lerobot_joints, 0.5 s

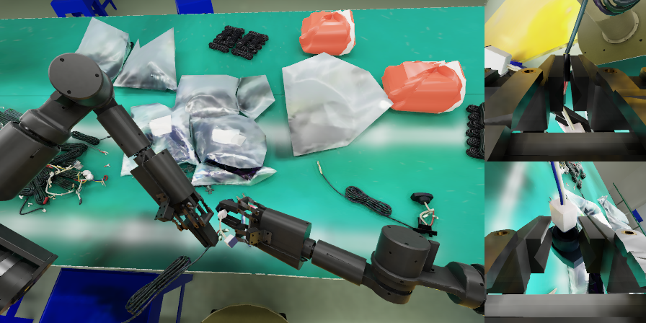R joints -29 69 0 -94 14 15 4, 454 47 118, 42 85 -32, 72 -10 69, 24. L joints -151 -97 132 -49 -84 105 144, 382 72 168, -55 -52 -65, 0 78 -62, 6. Camera 297 -23 635, 50 6 -86, 4 -100 -4
{"right_j1.pos": -29.2, "right_j2.pos": 68.8, "right_j3.pos": -0.4, "right_j4.pos": -93.8, "right_j5.pos": 14.4, "right_j6.pos": 14.9, "right_j7.pos": 3.6, "right_grip.pos": 31, "left_j1.pos": -150.9, "left_j2.pos": -96.9, "left_j3.pos": 131.6, "left_j4.pos": -48.5, "left_j5.pos": -83.7, "left_j6.pos": 105.5, "left_j7.pos": 143.6, "left_grip.pos": 7}

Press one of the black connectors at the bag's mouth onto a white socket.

{"right_j1.pos": -29.3, "right_j2.pos": 68.3, "right_j3.pos": 0.1, "right_j4.pos": -96.3, "right_j5.pos": 14.3, "right_j6.pos": 17.0, "right_j7.pos": 3.6, "right_grip.pos": 0, "left_j1.pos": -150.9, "left_j2.pos": -96.9, "left_j3.pos": 131.6, "left_j4.pos": -48.5, "left_j5.pos": -83.7, "left_j6.pos": 105.5, "left_j7.pos": 143.6, "left_grip.pos": 0}
